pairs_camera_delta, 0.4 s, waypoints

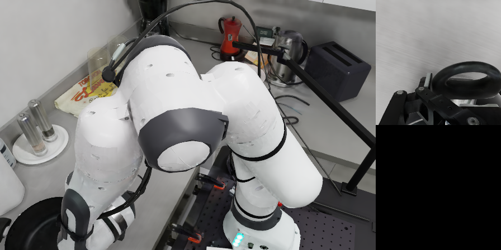R -279 350 919, -10 69 72, -7 72 -69, 84. Camera 984, 0 -71 -71

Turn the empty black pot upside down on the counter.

position x=-91 y=-125 z=-76 rotation rx=-15.8 ry=-10.1 rz=+5.1 grip=-39
